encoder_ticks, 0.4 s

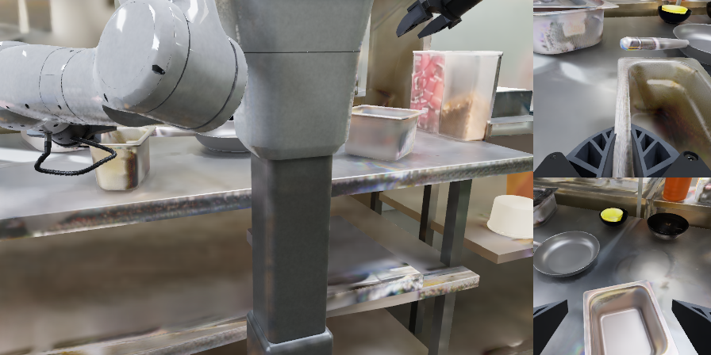R joints 12 57 -7 -129 57 32 49, 255 -404 590, 75 33 -57, 39 -92 -3, 89. L joints 134 -96 -127 -128 0 19 -54, 276 287 387, 82 -29 -50, -29 -95 7, 14. Camera -618 240 575, 90 -31 -29, -32 -95 0
2180,2699,1972,576,2691,2415,2603,89,3574,953,600,595,2045,2264,1430,14

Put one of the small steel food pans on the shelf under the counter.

2180,2699,1972,576,2691,2415,2603,89,3578,953,595,578,2040,2276,1427,0
